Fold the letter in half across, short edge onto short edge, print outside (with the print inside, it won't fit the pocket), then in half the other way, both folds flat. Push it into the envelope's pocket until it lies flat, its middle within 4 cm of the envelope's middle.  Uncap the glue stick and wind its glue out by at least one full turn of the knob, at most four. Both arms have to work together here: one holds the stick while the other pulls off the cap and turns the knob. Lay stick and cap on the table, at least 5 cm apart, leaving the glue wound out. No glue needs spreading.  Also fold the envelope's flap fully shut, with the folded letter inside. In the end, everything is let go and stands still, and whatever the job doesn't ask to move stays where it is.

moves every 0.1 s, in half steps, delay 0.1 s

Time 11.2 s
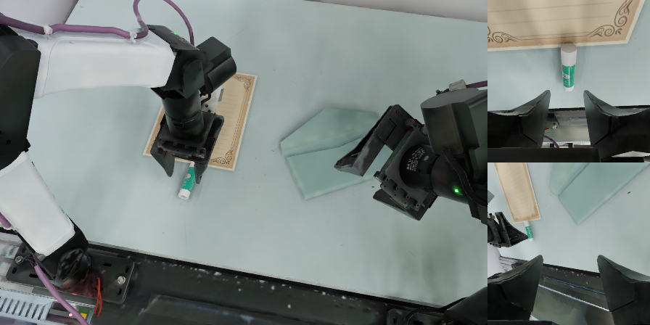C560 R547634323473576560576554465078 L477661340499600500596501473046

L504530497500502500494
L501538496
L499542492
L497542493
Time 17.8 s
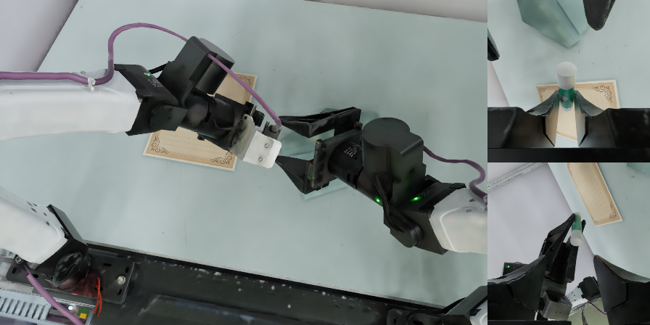C560 R518637343443537573498589454067 L505648356565572523460559430019

R498498498 L515460503516510487490
L513462502512506486490
L512468500508504486490
L510480498504502491490
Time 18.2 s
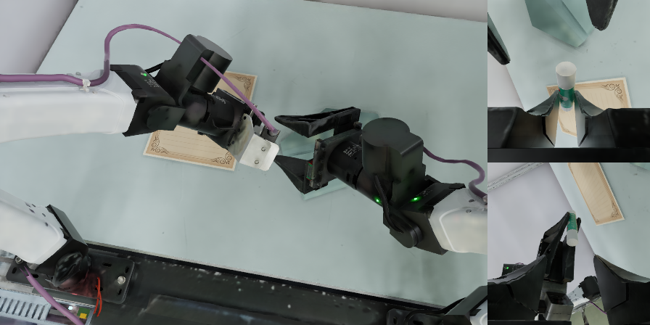C560 R518637343443536574497589454067 L506645357568569525458565436019

L507494497
L503504493
L501506494
L501504496
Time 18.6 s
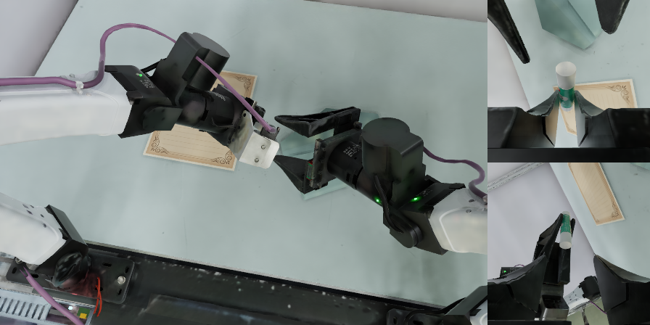C560 R518637343443536574497589454067 L507643357570566526459567438019

L502504498
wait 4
R489494506502502502500
R478488512502506502500
R469488518503506504500
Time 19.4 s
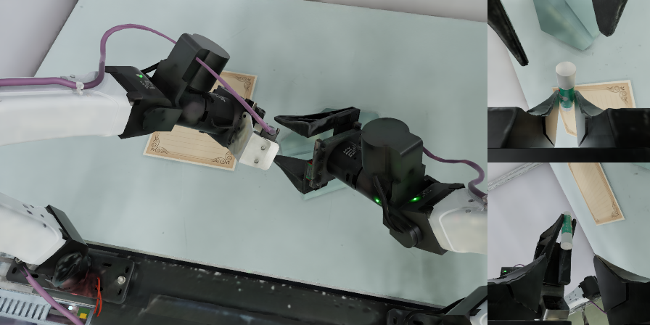C560 R517637343442537573497589454067 L507643356571566525459567438019

R471482528505508503500
R487486527505510503500
R493492526504510501500
R494496523504508501500
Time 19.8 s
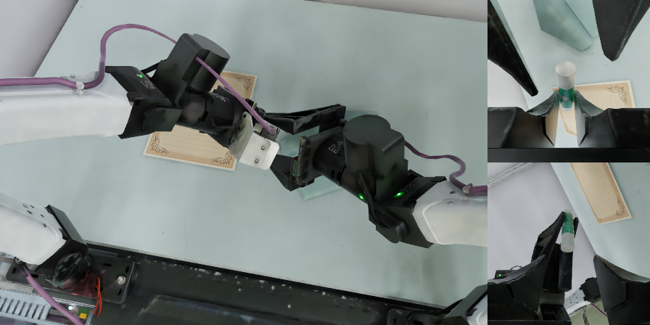C560 R512637344443536574497589454067 L507643356570566525459567438019

R492498524504506501500
R492498524504506501500
R492496524505506503500
R492496524505506503500
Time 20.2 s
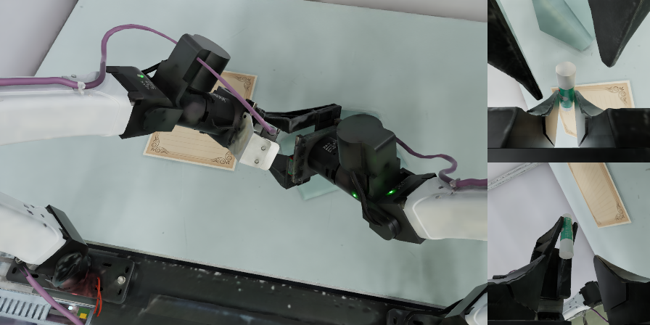C560 R511639346443537574497589454067 L507643356570567525459567438019

R494496521505504503500
R497492517505504503500
R498488513505504503500
R500484512505504503500
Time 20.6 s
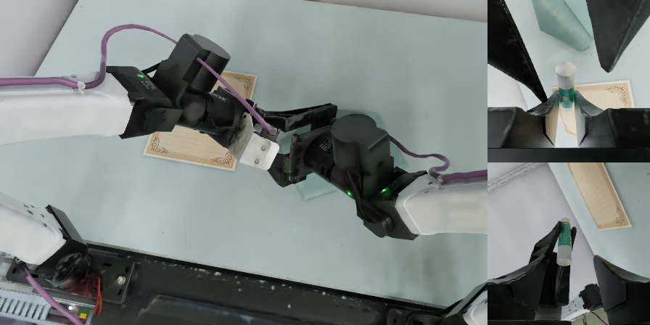C560 R510640348444536574496589454067 L507643356570567525459567438019

R500486510504504501500
R500488510
R500488510
R500490510
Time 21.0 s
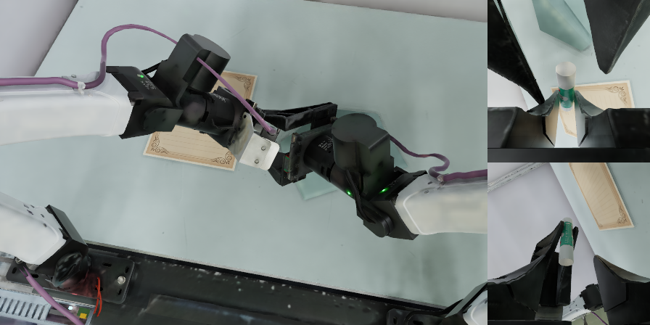C560 R510639348444535575496589455067 L507643356570567525459567438019

R499492506
R499494504
R498496502
hold
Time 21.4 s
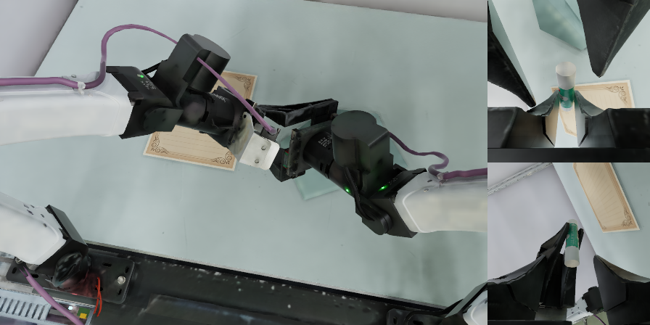C560 R510638350445534576494590456067 L507643356570567526459567437019

R501506496
R501506496
R501506496
R501506496
R501506496
R501506496
R501506496
R501506496
R501506496
R502506498498500500460
R504506497498500498460
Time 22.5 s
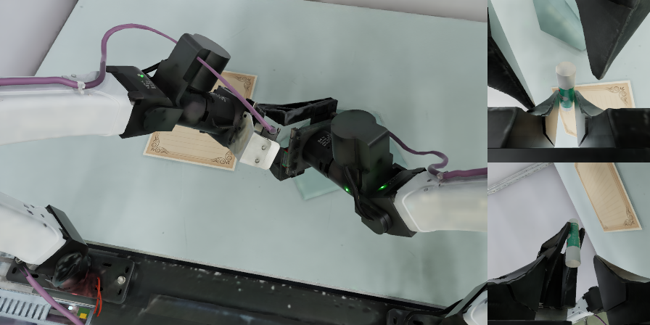C560 R510637350445533577494590457061 L507643356570567525459566437019

R503510495498500498460 L500496502
R500514492499496492460 L501494504
R499504496501496496475
R498500498502498498483
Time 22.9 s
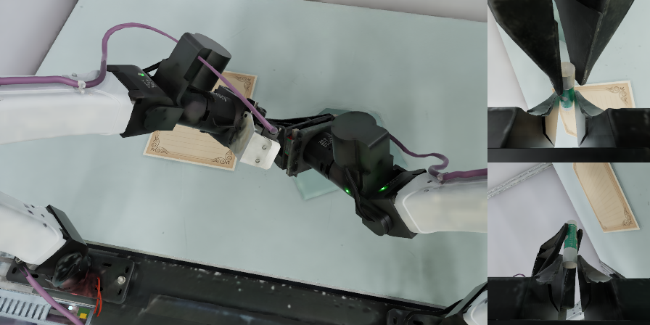C560 R510638349445534576493589455019 L508643356570567525459567438019

R500500500500500498483
R500500500500500500483
R511492484
R524486465
R537480448
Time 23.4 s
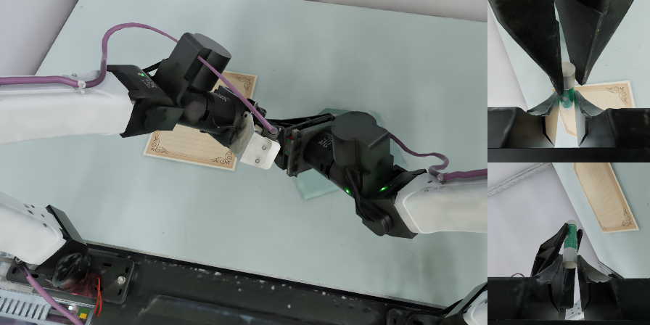C560 R511638349445534576494590456019 L508643356571566524459566438019

R542474441 L493502505
R538472444 L479506518503490506490
R533476449 L465514531504482511490
R528482454 L451524542505476517490
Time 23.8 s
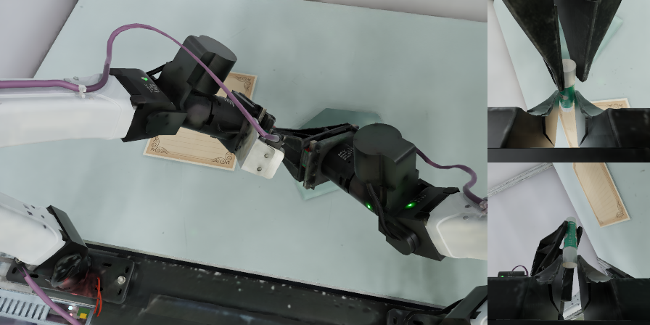C560 R517635342446534577494590457018 L514640350578561515458569441019

R516492466 L452526539503478518490
R514504477 L482520503500494510490
R515514481493500497490 L501514486497504505490
R517510481493502497490 L509510482496506501490
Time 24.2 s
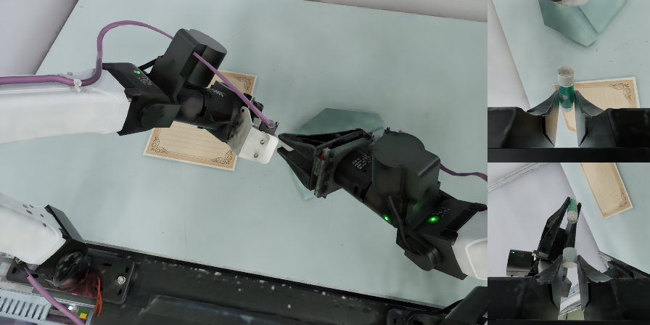C560 R519631336444532577494590458018 L506642358570566528461568437019

R517502483 L511506484496506499490
R515502485 L512504486498506498490
R517506485 L508502490498506498490
R515510485495502497490 L505500495
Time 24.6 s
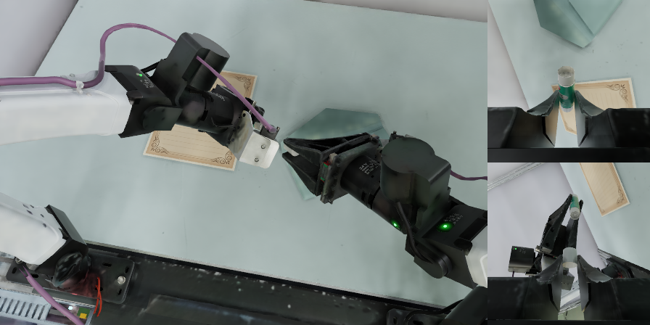C560 R521630333444532576494590458018 L507643357569567526459567438019

R512510490 L506498497
R509510496 L504496497
R506514499 L504496499
R506512499 L502496502
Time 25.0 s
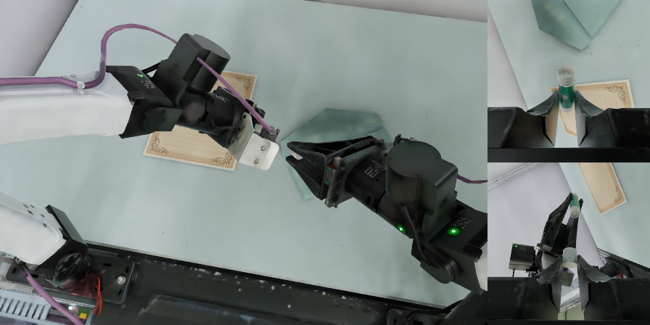C560 R522629332444533576495590457018 L507643356570567525459566437019

R506510499
R506510501 L500496502
R504508501
R504502501
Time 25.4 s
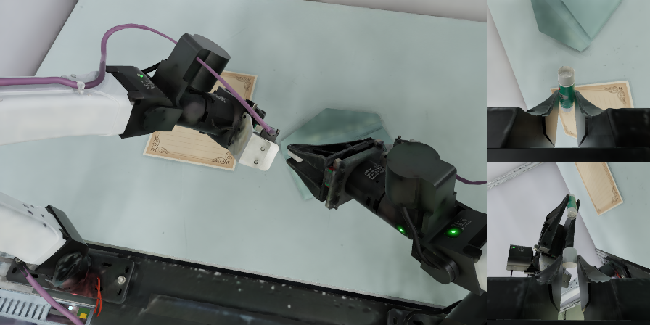C560 R522631332444534576495590456018 L507643356570567524459566438019

R502500502
R503500504
hold
R503498504
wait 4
R507512495490498490490 L500498502467466488490
R512526488479492477490 L500498502432436476490
R515536481471486467490 L502496502402408465490
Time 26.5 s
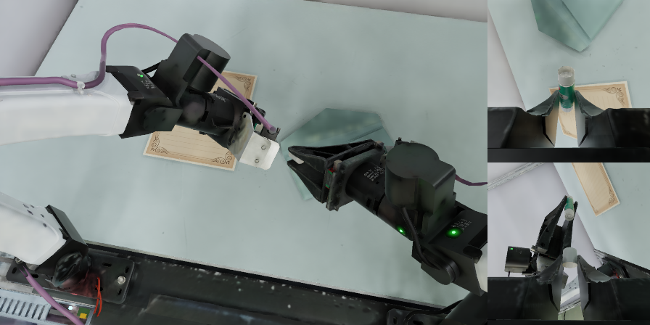C560 R523633331445537575497589454018 L507643356570567524463563432019

R513534481469482463490 L503494504387392460490
R512536475466476460490 L500498500378384458490
R512548467462474458490 L501502494374382456490
R514556465459474455490 L502502489372382455490
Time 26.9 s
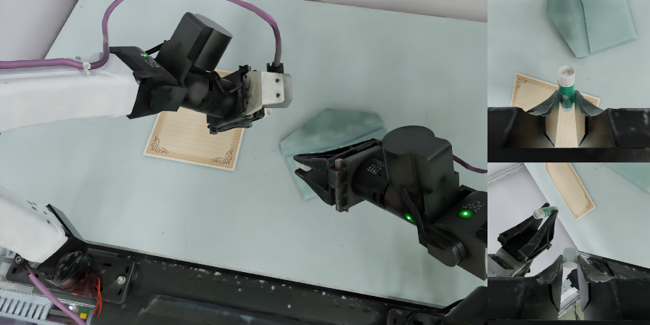C560 R526637330449555566512581442018 L507643357570567526512525404019

R515556461459474455490 L504498491370382455490
R517552460459474455490 L507492493371382453490
R519548462461474456490 L511488496371382453490
R522546463461474456490 L513488495373382452490
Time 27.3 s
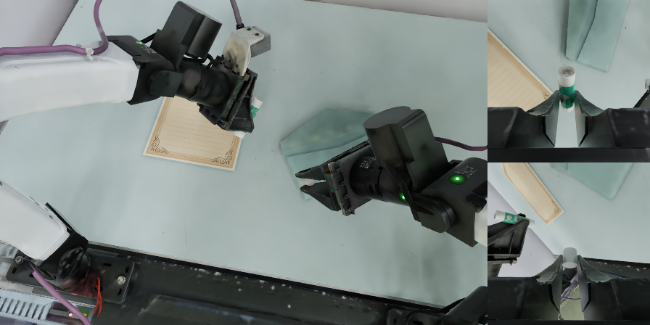C560 R528645326459578547536561429018 L506644356568569525565459436019

R524546463461474456490 L511490496373382452490
R526544463460476459490 L509494496373382452490
R528542462460476459490 L507500497371380453490
R528538464462478460490 L510494498399406462490
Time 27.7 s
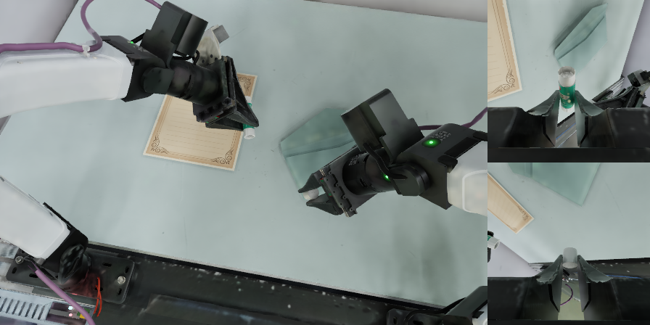C560 R530651323470591530551542425018 L506644355568569523571430501019

R527532469466480462490 L514486501431430470490
R525526471471482467490 L515478503459454477490
R520514476481486475490 L511480504477470484490
R518510476484488479490 L507482503486478488490
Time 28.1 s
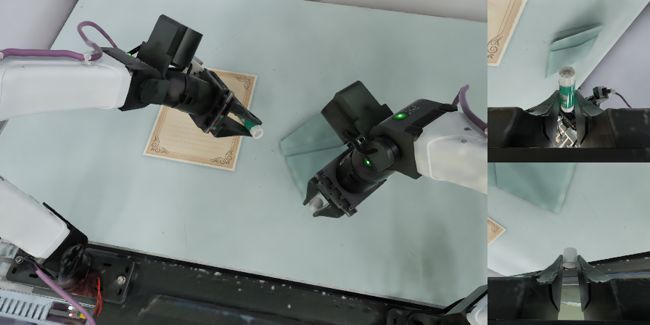C560 R533657320484598515561522424018 L507645355568570521554432549019

R514508479484488481490 L504482501490484490490
R511510482482488481490 L506484497490484492490
R511512482480486479490 L505486495490486492490
R512512477480486479490 L505488493490486492490
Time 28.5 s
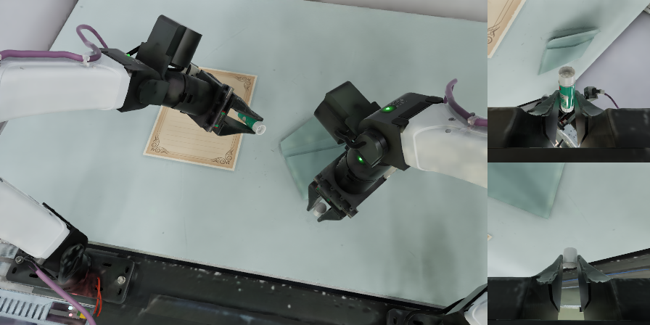C560 R535659319491599508564512425018 L508643355569570521548435559019

R510506480485488483490 L503490495495488493490
R509500482490490488490 L502490498499490494490
R507496484492492491490 L502490500501494496490
R504494489495494493490 L500490502503496495490
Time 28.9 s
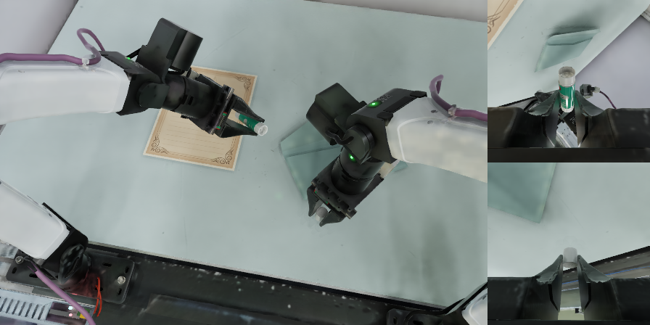C560 R536661318496600503567505426018 L509643354569569521544437564019

R502494489495494495490 L500492502506496497490
R502492489495494495490 L500492502506496497490
R502494491495494495490 L500492502506496497490
R503498493495496497490 L501494504
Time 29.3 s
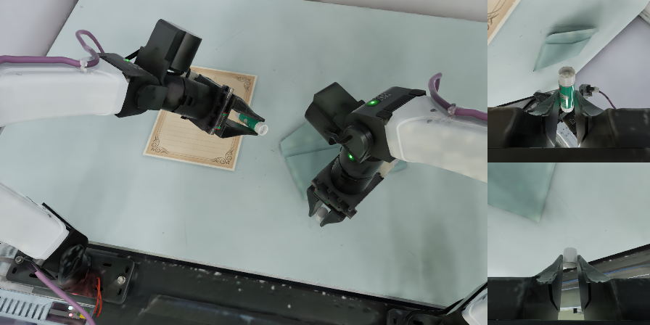C560 R535660317497600503569504427018 L509642354570568522543436564019

R503502493 L499498504
R503502495
hold
hold
